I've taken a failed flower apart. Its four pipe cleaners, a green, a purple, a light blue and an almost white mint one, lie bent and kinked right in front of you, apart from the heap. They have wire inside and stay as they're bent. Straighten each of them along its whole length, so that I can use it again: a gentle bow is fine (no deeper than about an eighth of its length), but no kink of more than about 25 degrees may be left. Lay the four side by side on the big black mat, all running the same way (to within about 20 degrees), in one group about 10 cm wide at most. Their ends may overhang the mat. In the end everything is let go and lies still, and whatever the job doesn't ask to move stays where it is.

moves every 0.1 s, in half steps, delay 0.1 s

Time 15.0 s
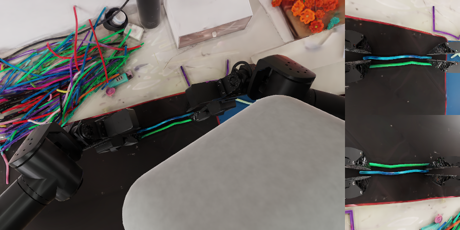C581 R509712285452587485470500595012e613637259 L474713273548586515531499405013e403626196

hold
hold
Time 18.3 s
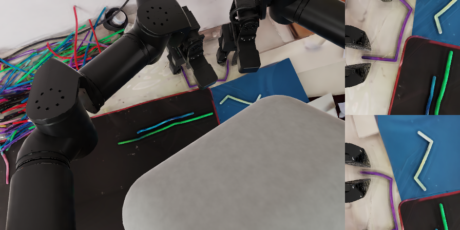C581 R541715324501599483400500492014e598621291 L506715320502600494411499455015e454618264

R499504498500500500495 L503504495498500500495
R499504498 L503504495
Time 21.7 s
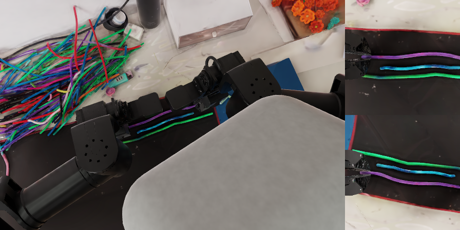C581 R515712292484598492454500589005e600641268 L464713275508600501530499405005e416637213

R505502503 L496500501
R505502503 L496500501
R503502503 L494500500
R503500503 L494500500
R503500503500500498514 L496500501501500502514
R503502503500500498510 L493500502501500502511
R503502503500502500508 L496500501500500500508
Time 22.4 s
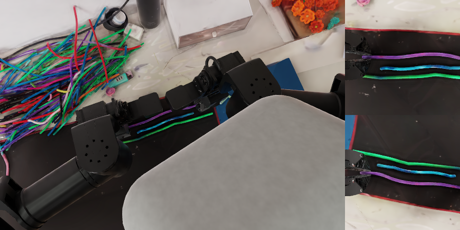C581 R516712292485599492454500589009e600640268 L463713275507600502531499405009e416637213

R497498497
R497498497
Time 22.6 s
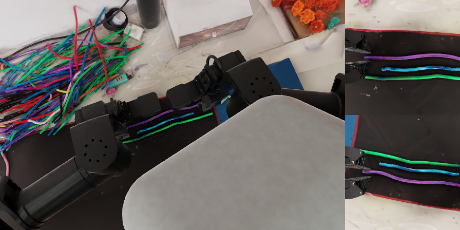C581 R516712293485599492455500589013e600640268 L463713275507600501531499405014e415637213

R497500495
hold
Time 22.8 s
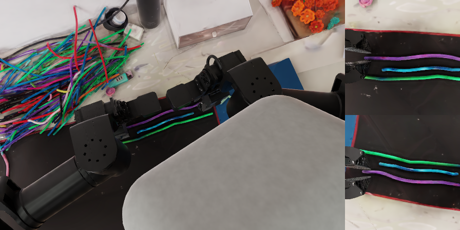C581 R516712293485599492455500589013e600640268 L463713275507600501531499405014e415637213

R504482499500496502500 L512482503
R513464499 L521462505500498498500
R540458506497486505500 L566454523507498489500
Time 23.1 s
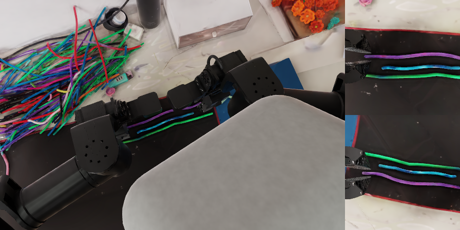C581 R517710292484598491454501589013e602639268 L464711275507600501532498405014e416637215

R561460511491478510500 L605458535509496482500
R584472519491476512500 L633468536508496477500
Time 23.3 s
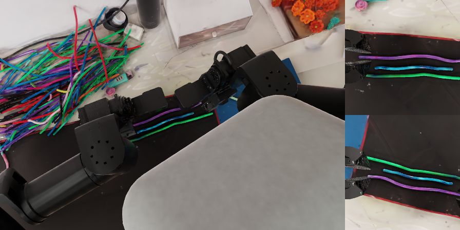C581 R521706291482598487447502585013e607636269 L471707277511599503533499406014e418638218

R587480516490476514500 L638478541510496478500
R593490515489476512516 L641488540510494478524e602550511
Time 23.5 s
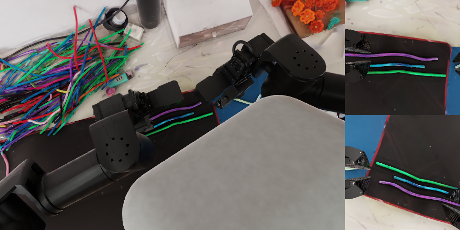C581 R528703292479596481439502579013e617629268 L484704281519598507534500406014e425641222

R595498518489474512516 L642494536508492477524e613552495
R596504518489474510513 L643502532506492475518
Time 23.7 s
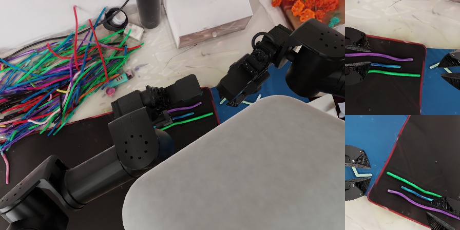C581 R537702293476594474430502572021e624622267 L498703286526596511536501407025e435646223

R597508516489474510505 L642504536508494475507
R589512516489476510500 L636510532506494477500
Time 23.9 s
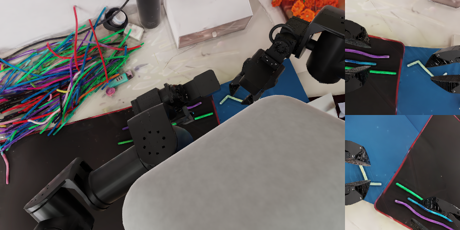C581 R546702293475591468423501564028e629616267 L512703290533593515539501408036e447650222

R587518516489478510500 L630514531505492479500
R563518514492484506500 L594516522502494484500
